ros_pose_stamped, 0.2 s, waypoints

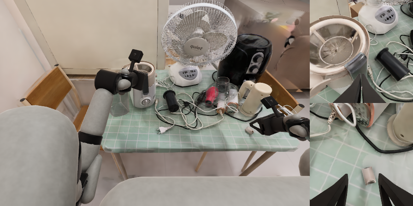R 465 -390 85, 60 21 -77, 33 -94 0, 41. L 605 110 225, 75 -39 -54, -45 -89 2, 1. Base. Camera 63 59 632, 70 0 -72, -1 -100 0
right_pose: {position: {x: 0.4648, y: -0.3900, z: 0.0846}, orientation: {x: -0.928, y: -0.158, z: -0.334, w: 0.056}}
right_gripper: {position: 0.0409}
left_pose: {position: {x: 0.6047, y: 0.1105, z: 0.2255}, orientation: {x: 0.854, y: -0.198, z: 0.465, w: 0.120}}
left_gripper: {position: 0.0014}
base: {forward: 0.0000, left: 0.0000, turn_left: 0.000}

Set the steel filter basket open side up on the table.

right_pose: {position: {x: 0.4647, y: -0.3900, z: 0.0844}, orientation: {x: -0.928, y: -0.158, z: -0.333, w: 0.056}}
right_gripper: {position: 0.0404}
left_pose: {position: {x: 0.5995, y: 0.1281, z: 0.2329}, orientation: {x: 0.879, y: -0.151, z: 0.434, w: 0.130}}
left_gripper: {position: 0.0117}
